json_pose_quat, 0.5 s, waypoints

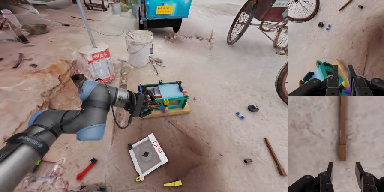R 195 -767 91, -1 0 -100, -23 -97 1, 37. L 385 -34 346, 20 -82 -53, -70 26 -66, 17. Camera 94 4 750, 66 6 -75, 6 -100 -3
{"right": {"position": [0.195, -0.767, 0.091], "rotation": [0.002, 0.993, -0.115, -0.005], "gripper": 0.037}, "left": {"position": [0.385, -0.034, 0.346], "rotation": [0.105, 0.384, -0.786, 0.472], "gripper": 0.017}}

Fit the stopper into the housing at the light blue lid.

{"right": {"position": [0.193, -0.765, 0.016], "rotation": [-0.001, 0.993, -0.115, -0.010], "gripper": 0.038}, "left": {"rotation": [0.104, 0.384, -0.786, 0.473]}}
